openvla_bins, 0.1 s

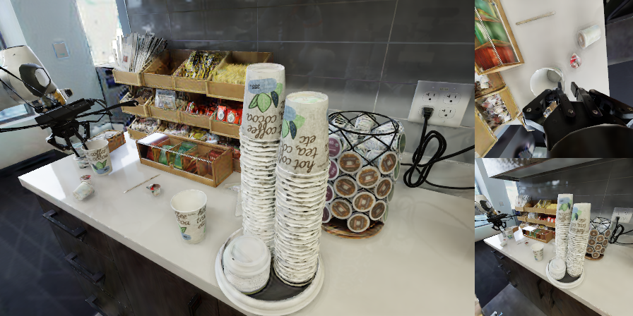R -538 -24 911, 21 79 58, -72 52 -45, 30. Camera 495, -4 -88 -48

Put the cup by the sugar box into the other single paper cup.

128 128 128 128 128 128 87
